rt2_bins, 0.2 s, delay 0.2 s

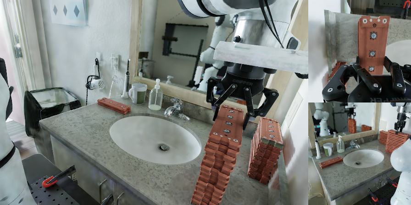R 356 -364 229, 0 0 -100, -5 100 0, 61. Camera -44 -374 401, 81 45 -38, 52 -85 11

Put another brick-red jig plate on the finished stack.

0 128 129 128 129 128 129 38
